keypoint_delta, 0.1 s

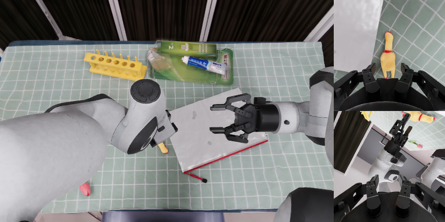R 133 589 207, -100 0 -2, 2 56 -83, 50. L -50 796 234, 0 100 0, -83 0 -56, 63. Camera 845, 0 93 36, 100 0 0

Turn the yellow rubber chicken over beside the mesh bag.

R500500500500500500500500500 L501507500497500497505499502
